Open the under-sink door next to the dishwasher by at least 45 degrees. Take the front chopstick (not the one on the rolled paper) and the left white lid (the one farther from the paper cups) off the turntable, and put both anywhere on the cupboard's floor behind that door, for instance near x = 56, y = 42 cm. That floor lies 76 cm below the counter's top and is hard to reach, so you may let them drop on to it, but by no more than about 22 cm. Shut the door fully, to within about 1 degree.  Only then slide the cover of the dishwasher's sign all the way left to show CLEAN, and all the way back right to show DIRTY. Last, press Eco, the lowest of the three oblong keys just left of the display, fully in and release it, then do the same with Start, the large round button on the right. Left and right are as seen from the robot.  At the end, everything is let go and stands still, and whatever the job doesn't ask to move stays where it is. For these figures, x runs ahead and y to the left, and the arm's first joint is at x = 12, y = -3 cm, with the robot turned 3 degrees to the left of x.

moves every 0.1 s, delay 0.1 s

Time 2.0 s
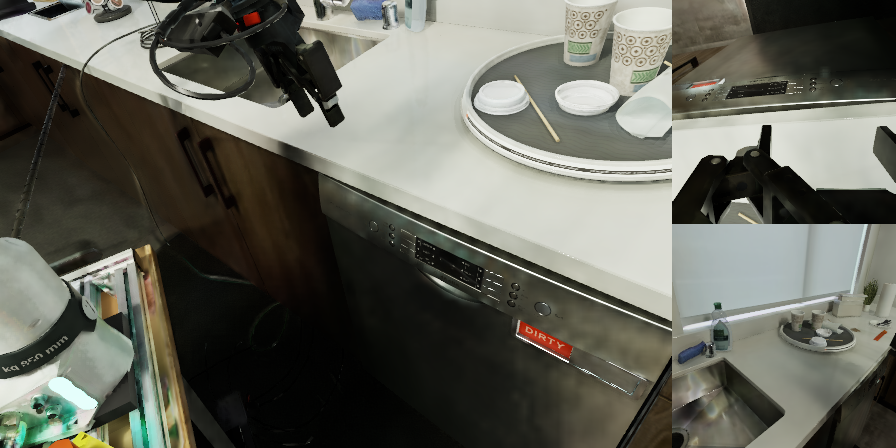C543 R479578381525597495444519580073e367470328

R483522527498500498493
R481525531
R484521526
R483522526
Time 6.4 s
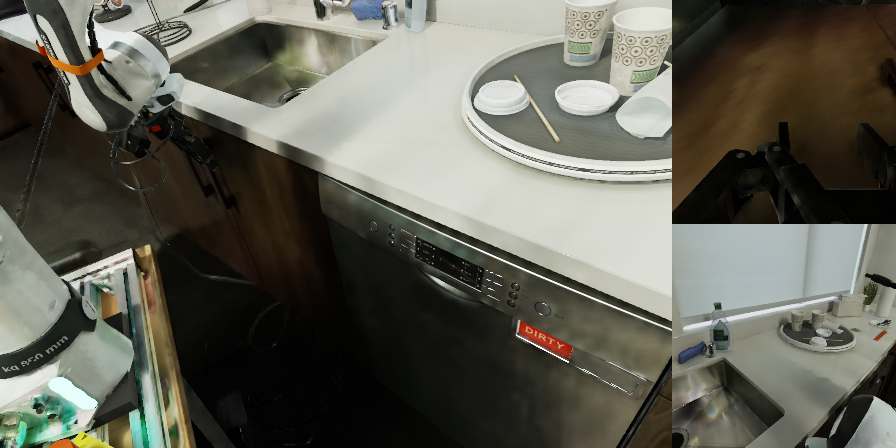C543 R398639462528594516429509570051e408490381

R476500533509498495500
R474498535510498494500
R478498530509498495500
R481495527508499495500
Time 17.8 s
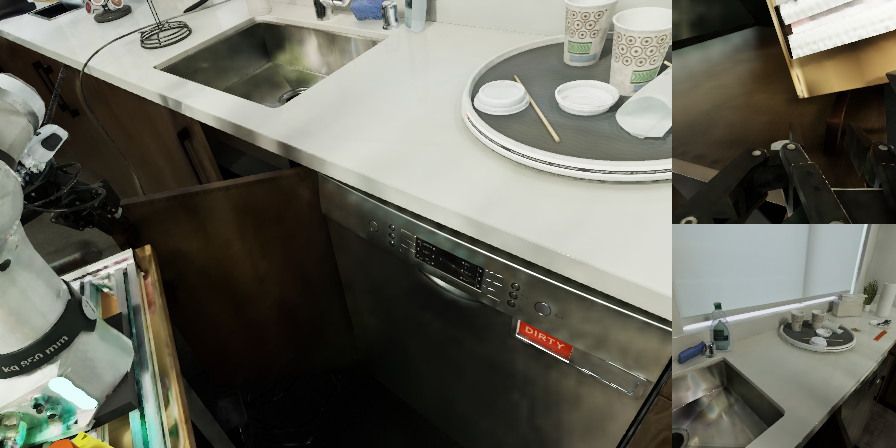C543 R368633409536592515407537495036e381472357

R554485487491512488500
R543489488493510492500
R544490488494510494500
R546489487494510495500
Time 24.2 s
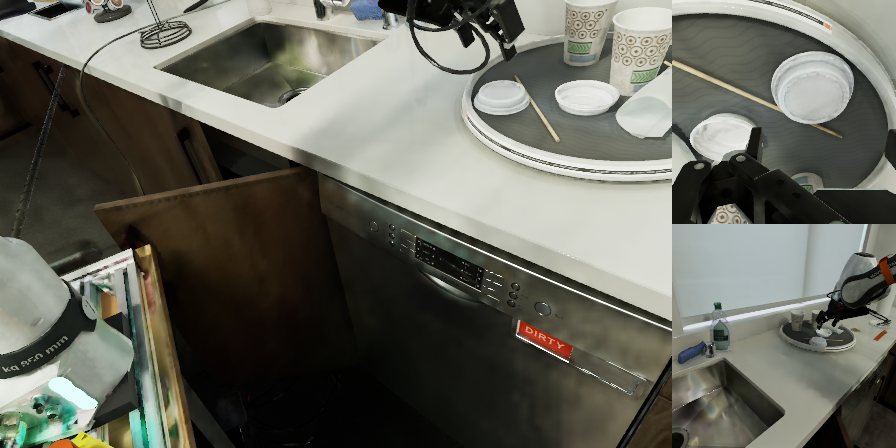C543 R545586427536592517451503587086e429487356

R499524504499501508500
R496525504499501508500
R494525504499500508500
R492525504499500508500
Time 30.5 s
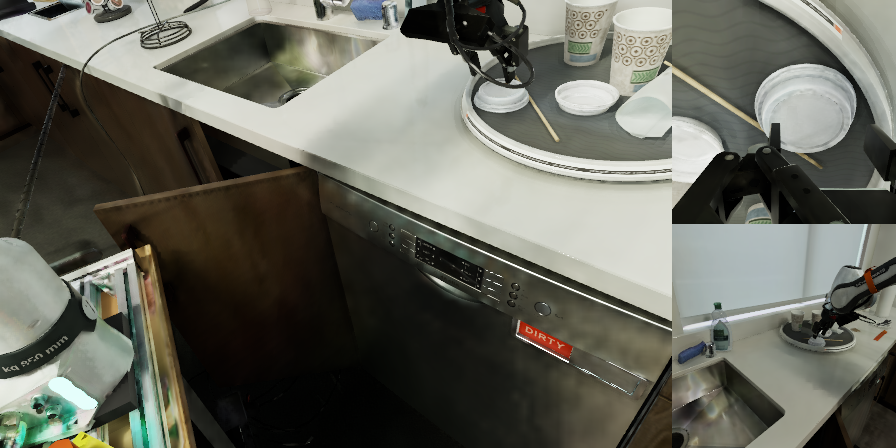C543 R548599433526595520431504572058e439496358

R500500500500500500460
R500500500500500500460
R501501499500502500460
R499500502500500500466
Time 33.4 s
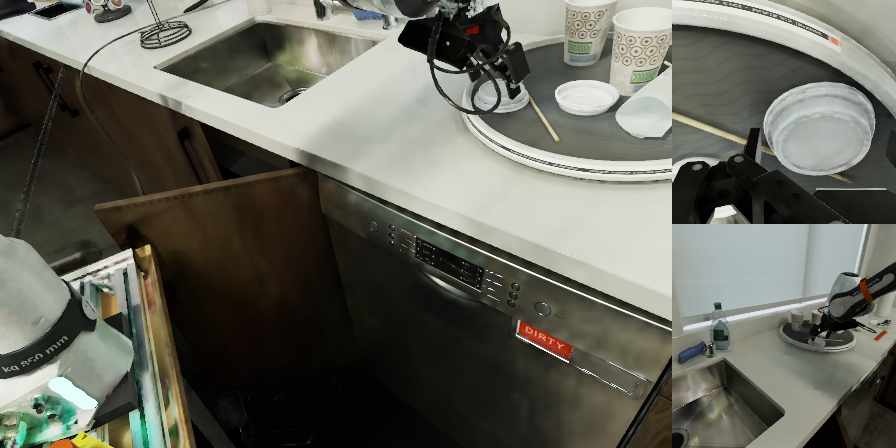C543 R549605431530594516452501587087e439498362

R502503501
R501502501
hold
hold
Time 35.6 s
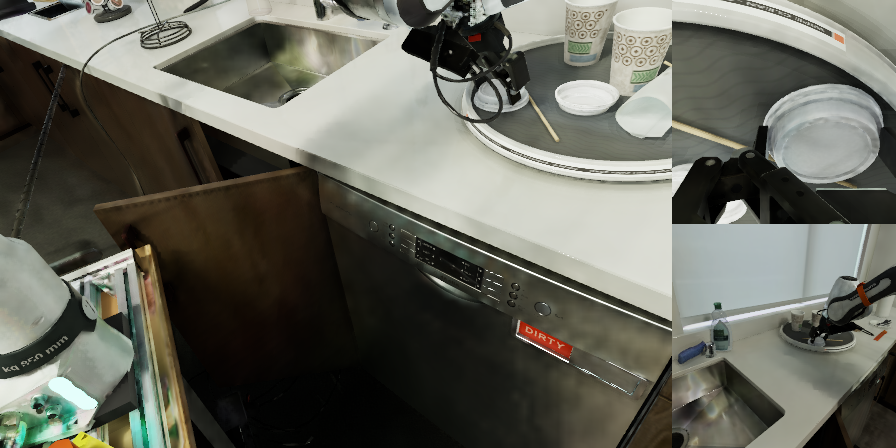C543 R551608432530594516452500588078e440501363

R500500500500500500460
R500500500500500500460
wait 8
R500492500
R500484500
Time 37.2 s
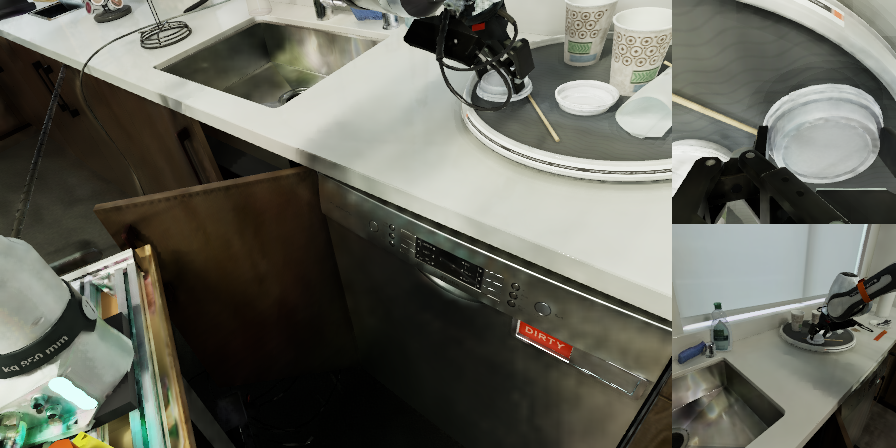C543 R552603434531593518447501585077e440500362

R482486506499473505490
R481491507499472505490
R481494507500472504490
R482495509501472504490
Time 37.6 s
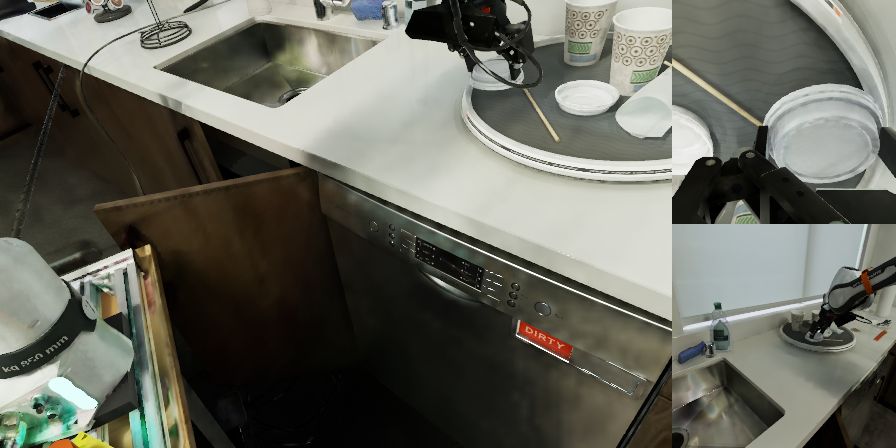C543 R549600436525594522428503569077e441499359

R482497510502471503490
R483499510502472503490
R487500508502479503490
R489502507502483503490
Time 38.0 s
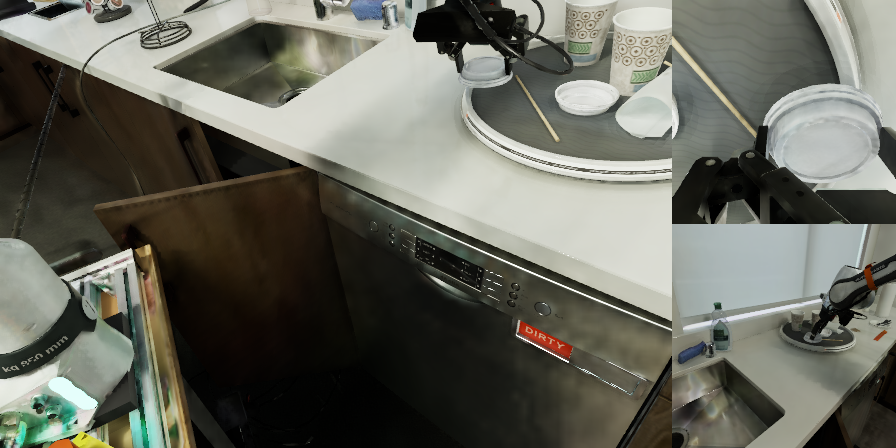C543 R546599438519594527414503551077e442498356

R490503507502485503490
R490504508503485502490
R490504508503486502490
R491503506503488502490
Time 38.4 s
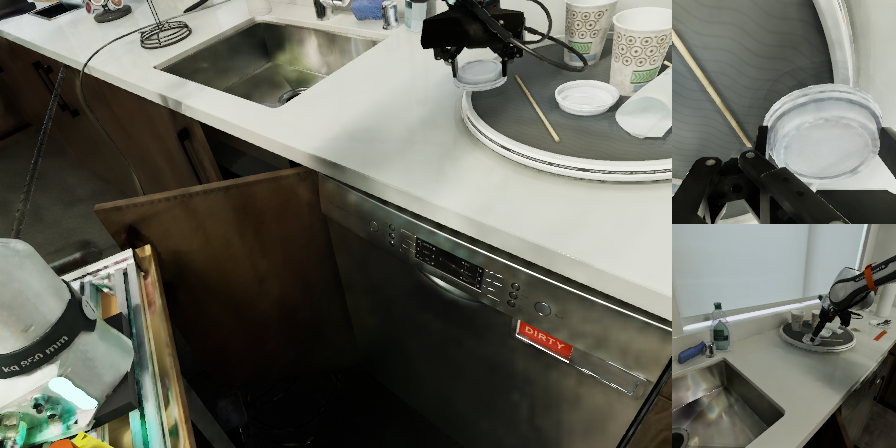C543 R544601440514594530407503536077e444500355

R493500505503492503490
R494498504502494503490
R495496503502496503490
R494496503502497503490
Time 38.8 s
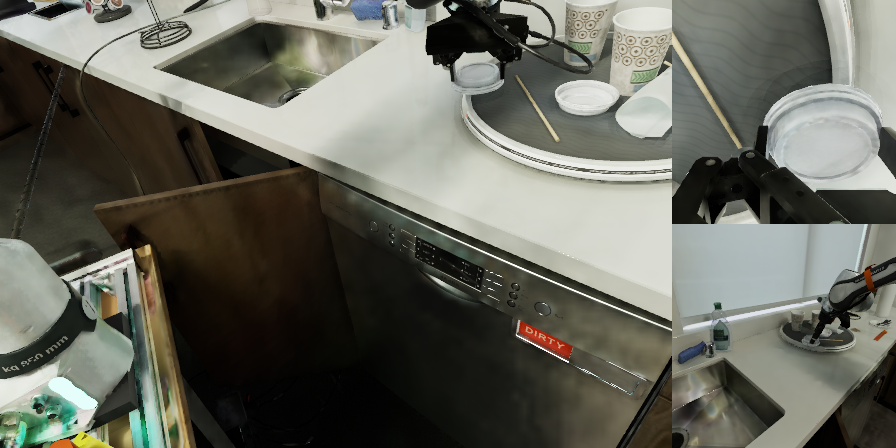C543 R543603441513594531405503531077e445501354

R494496502502497503490
R495496501502497502490
R497497500
R498498500
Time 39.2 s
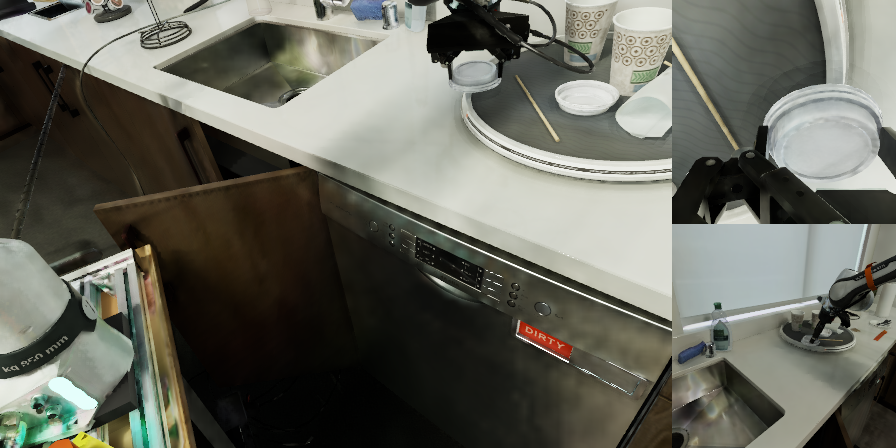C543 R542602441510594533404500528077e445501354

hold
hold
hold
hold
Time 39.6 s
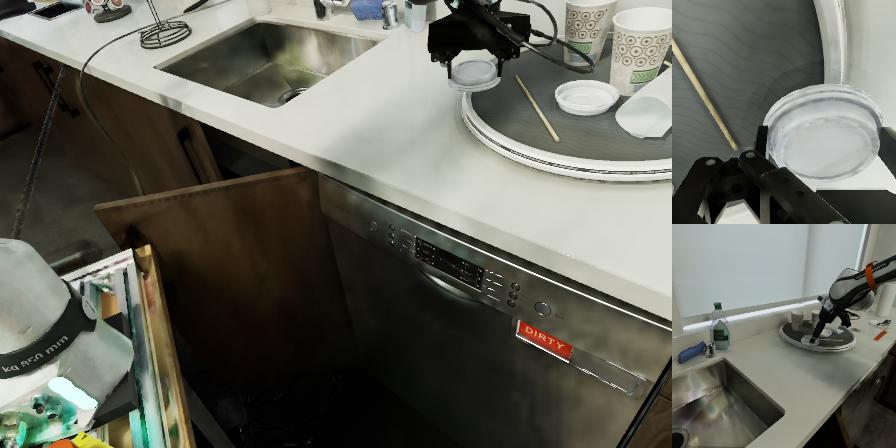C543 R542602442509594534404500527077e445501353

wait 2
R499503499
R499507499
R499509499
R500510499
R500509499
R501507499
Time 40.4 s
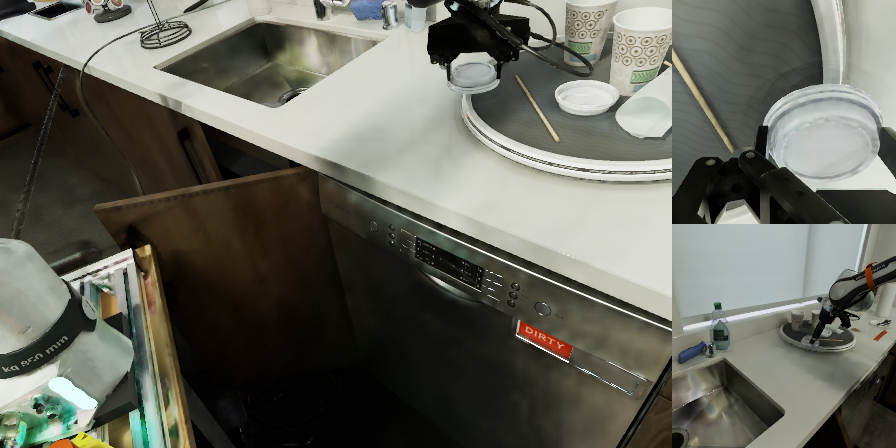C543 R541603442509594534404499527077e445501353

R501505499499501499514
R502503499500501499511
R502503499500501499511
R502503499
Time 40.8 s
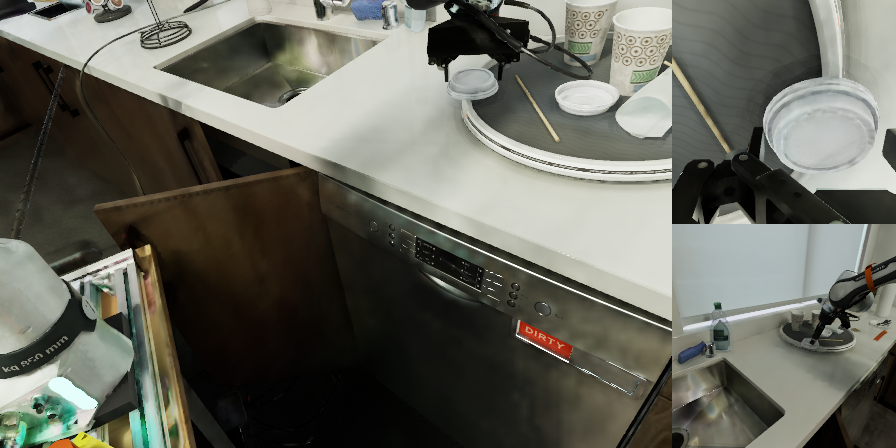C543 R541603441508594534404499527086e445502353

R502503499
R501503500
R501502501
hold
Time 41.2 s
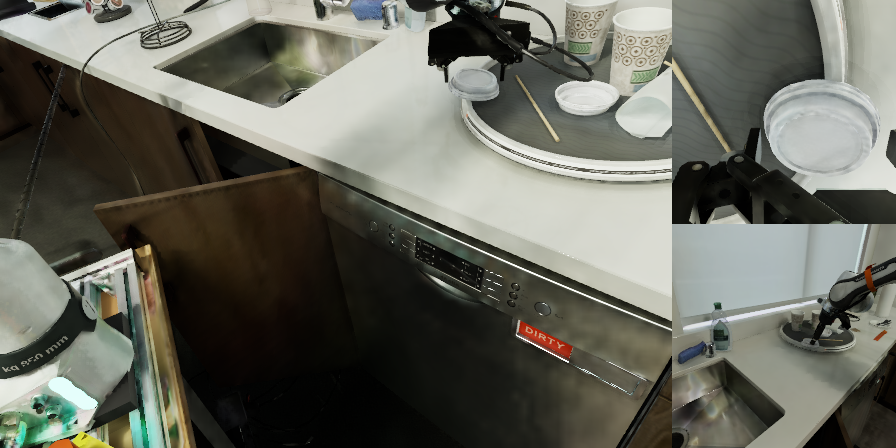C543 R542604441509594534404499528087e446502353

hold
hold
hold
R498489500498501498500
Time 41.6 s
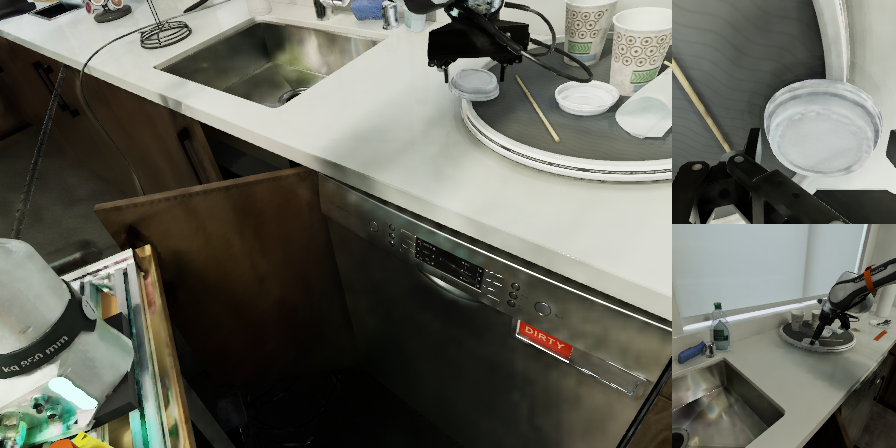C543 R542604441509594534404500528087e445502354

R496478501496501497500
R490466502491502492500
R485458502485503487500
R480459501481504483500
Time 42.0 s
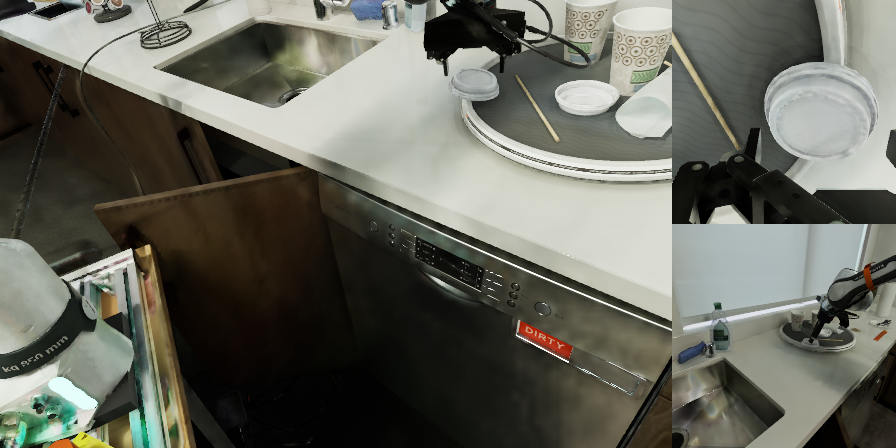C543 R542600443514594531404504529087e443499356

R476463500480505481500
R477471497481505480496
R479478494482505480500
R482484492483505480488
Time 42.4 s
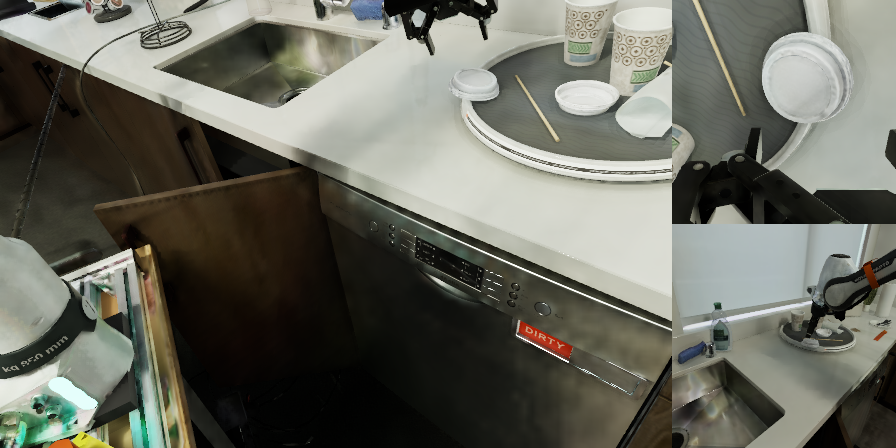C543 R536590447532594513408527529085e432492362

R484487493483505479491
R486491494484505478484
R487494494484505478491
R488498492484505478485
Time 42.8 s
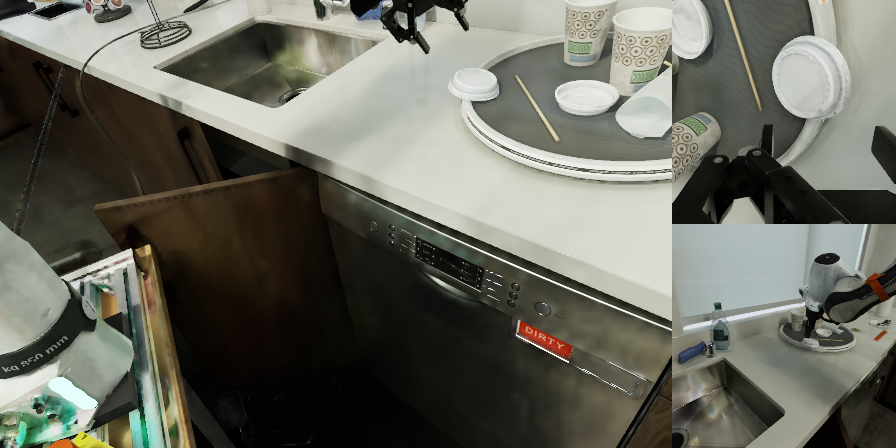C543 R531587448552585498418551527068e423488367

R491500491484505477491
R494504491485505476489
R497508493486504475500
R501515494487503474500
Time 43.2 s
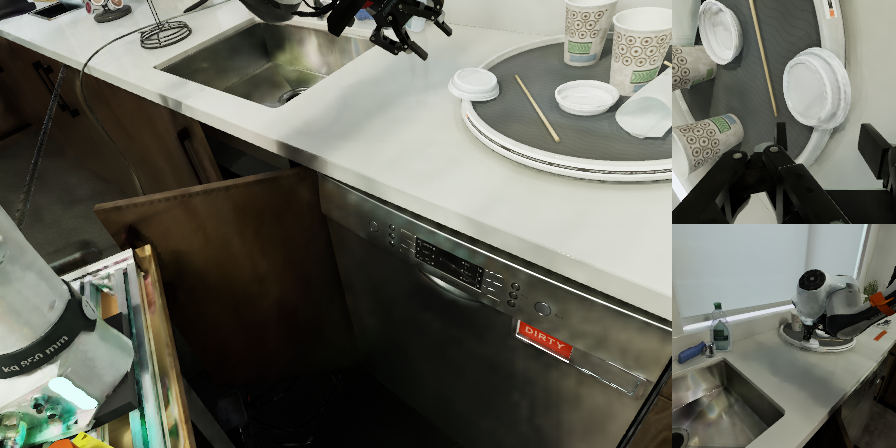C543 R527588447569571485432570521052e418489373

R504520495488503474500
R506515496491502480500
R508513498494502484500
R510509498495501487500
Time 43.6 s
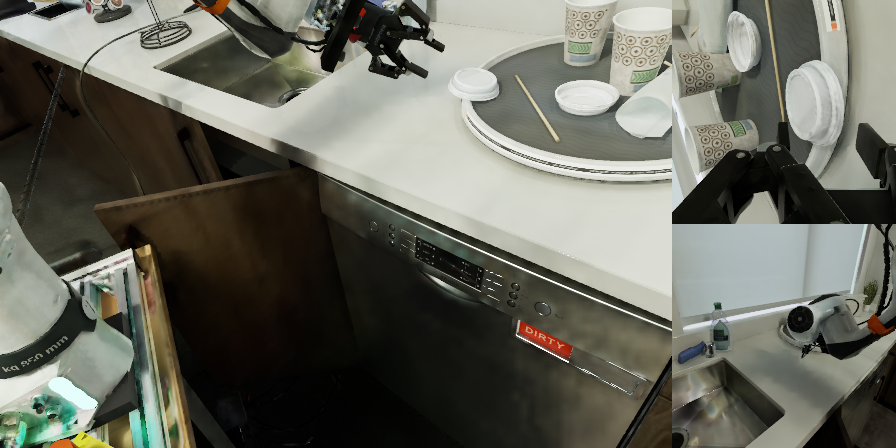C543 R526594446581555478447584515051e416492380

R512505499496501488500
R512505500496501489500
R511504502497500490500
R511503504497500490500
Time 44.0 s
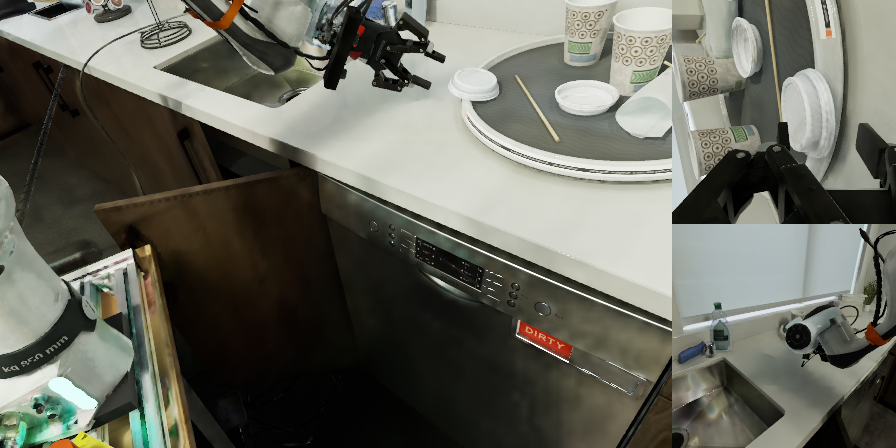C543 R527599444585547476454588513051e416496384

R511503504497500491500
R511503504497500491500
R510502505497500491500
R509499505498500492500
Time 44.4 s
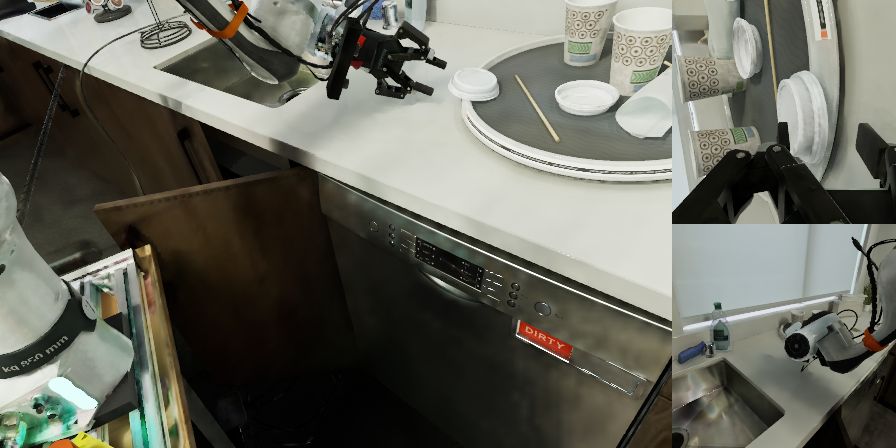C543 R527602444586544475458590512051e416498386

R509497505498500493500
R508495505498500494500
R508493505498500494500
R508493505498500495500
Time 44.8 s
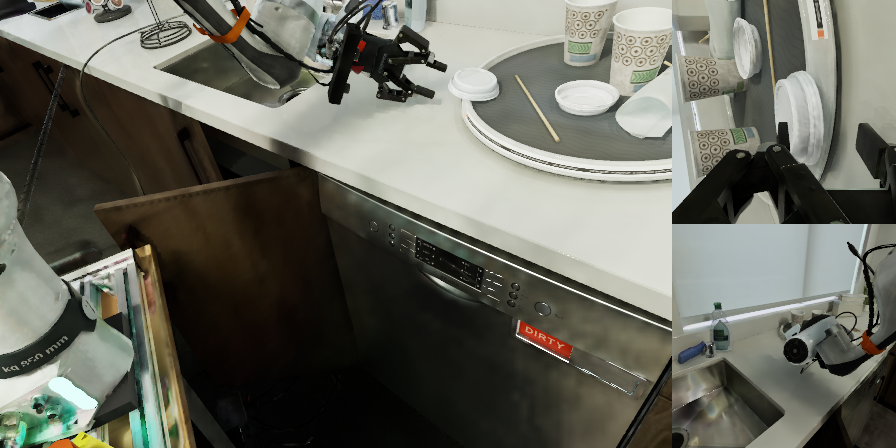C543 R528603444587542475460591511051e416500387

R508494504499500495500
R506496504499499496500
R504499503
R502500502
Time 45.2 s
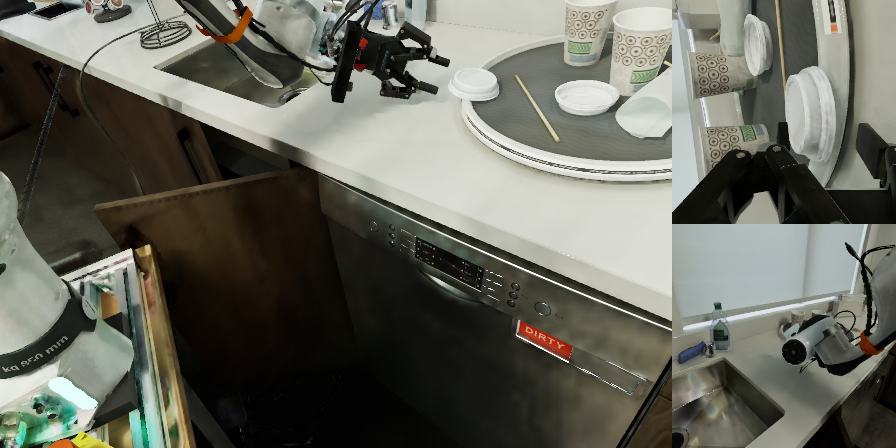C543 R529601445589538475463592510051e416501388

hold
hold
hold
hold
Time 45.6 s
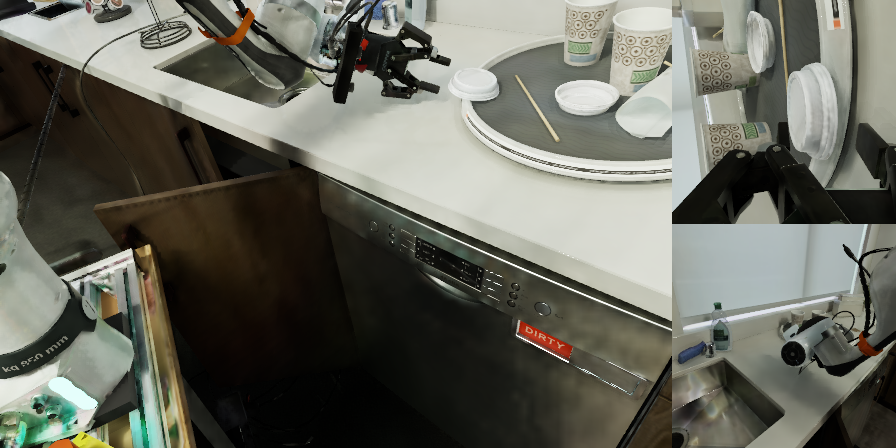C543 R530601446589537475464593510051e416501388

hold
hold
hold
hold
R499500498
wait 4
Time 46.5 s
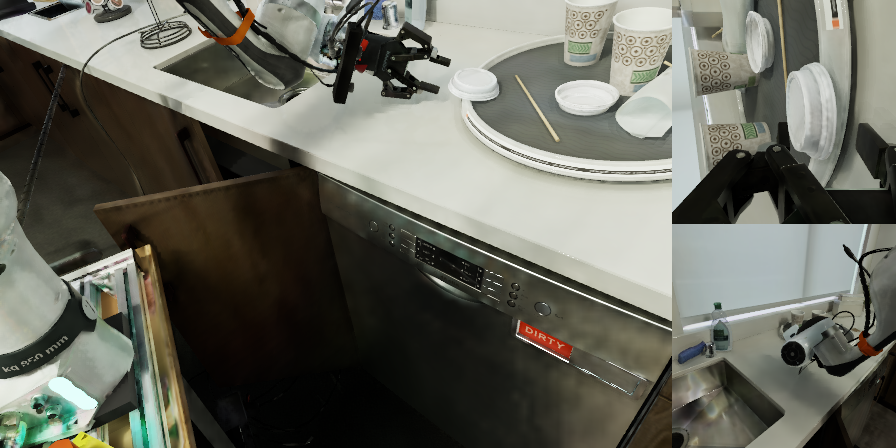C543 R530601446589537475464593510051e417501388

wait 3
R501503496
R504508494
R508509492
R511510493
R510509496
R510509499
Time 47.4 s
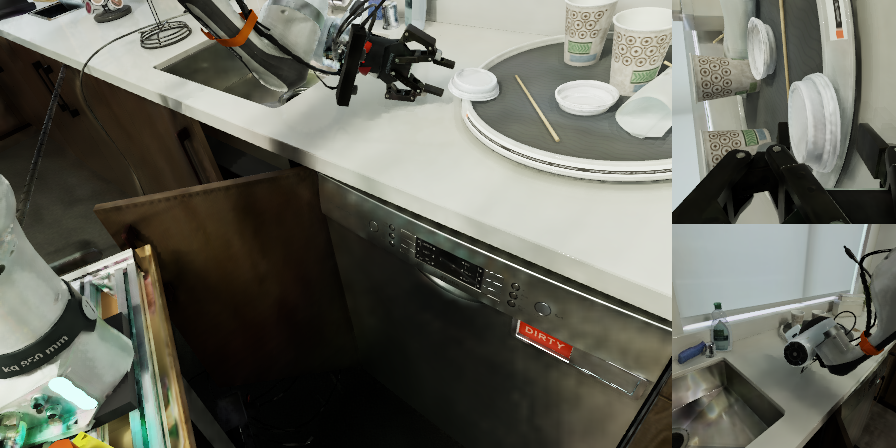C543 R532602443589537474464593510051e417501388

R510509501
R511509502
R510509503
R511509504
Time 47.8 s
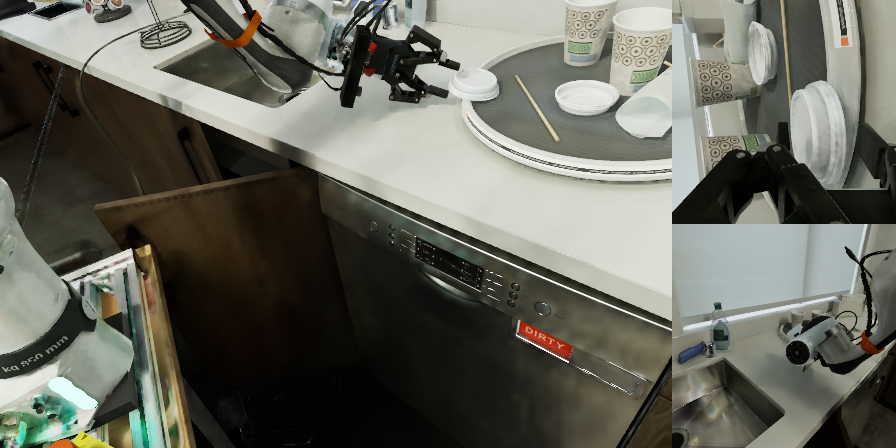C543 R533602441589537474464593510051e418501387

R512508504
R511508505
R510508506
R509507507
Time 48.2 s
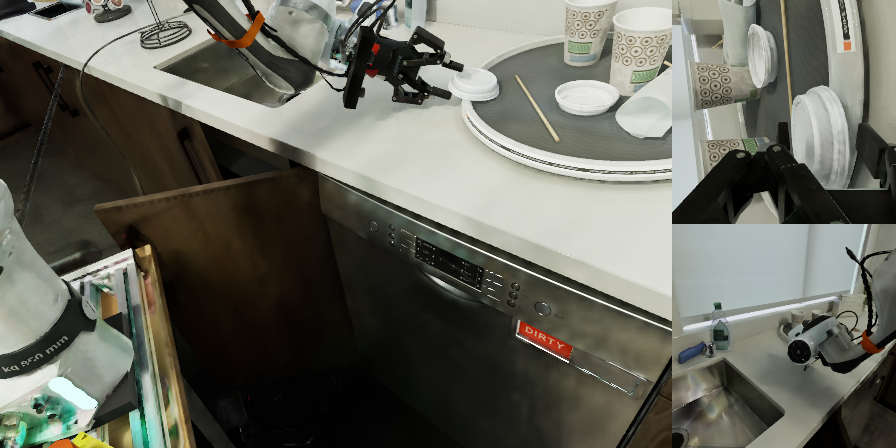C543 R535602440589537473464593510051e419502387

R508507508
R507506507
R505504505
R503502503
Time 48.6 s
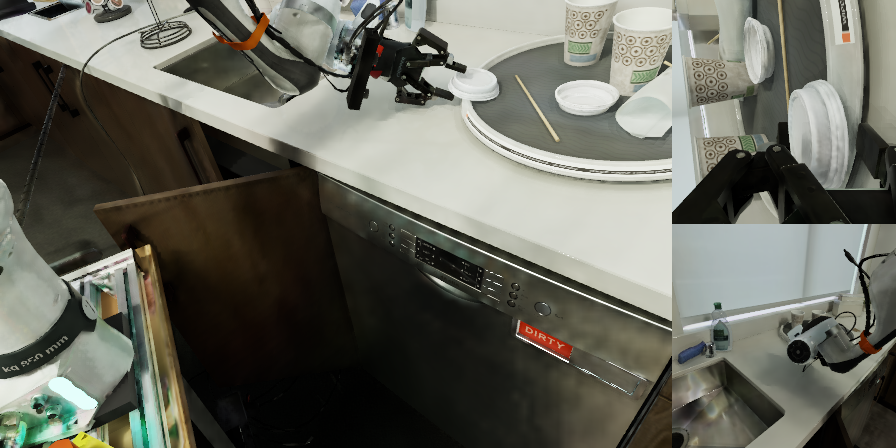C543 R536604442589538475464593510051e420503388

hold
hold
R498498500
R498499499
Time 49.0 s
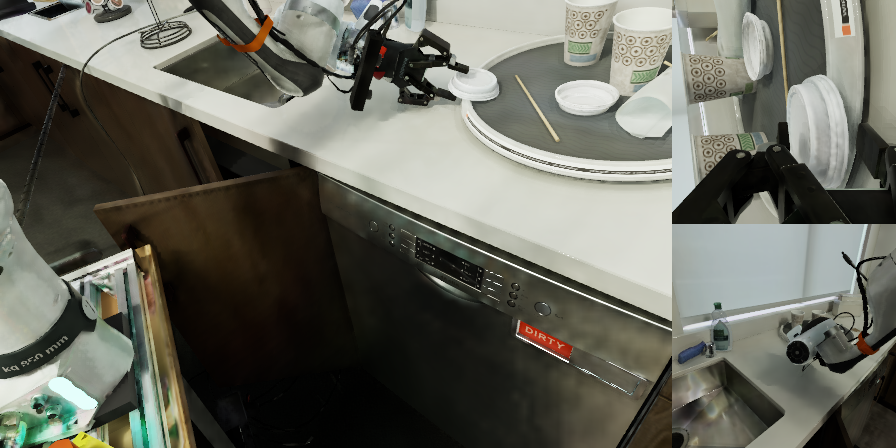C543 R537604442589538475464593510051e420504388

R497499499
R498499499
R498499499
R498499498
R498500498
R498500498
R498500498
R498500498
R498500498
R498500498
R498500498
R498499498
R499499499
R499499499
R499498499
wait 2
